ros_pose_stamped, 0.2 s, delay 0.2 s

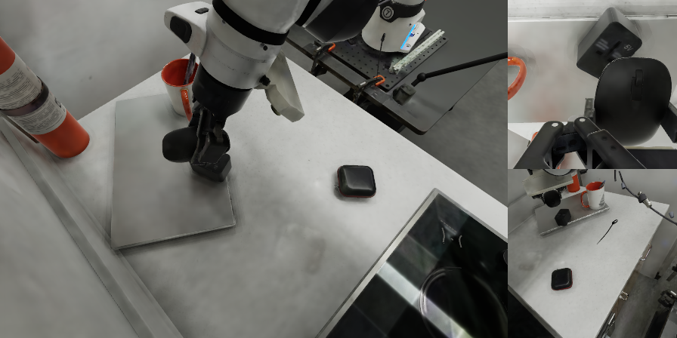R 761 57 136, 37 -20 -91, 52 86 2, 62. Camera 861 312 530, -32 -35 -88, -74 67 0
pose: {position: {x: 0.7606, y: 0.0566, z: 0.1360}, orientation: {x: 0.264, y: 0.940, z: -0.047, w: 0.212}}
gripper: {position: 0.0621}

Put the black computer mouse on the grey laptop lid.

pose: {position: {x: 0.8587, y: 0.0649, z: 0.0741}, orientation: {x: 0.232, y: 0.950, z: -0.048, w: 0.201}}
gripper: {position: 0.0394}
